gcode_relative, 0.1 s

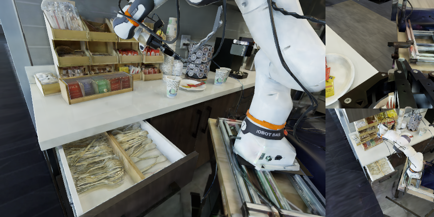R 340 -350 231, -89 -5 -44, -7 100 2, 6. Camera 301 515 361, 9 -89 -46, -98 -15 9

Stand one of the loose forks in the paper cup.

G91 G1 X0.1 Y0.0 Z-7.9 A0.0 B0.0 C0.0 S0.0
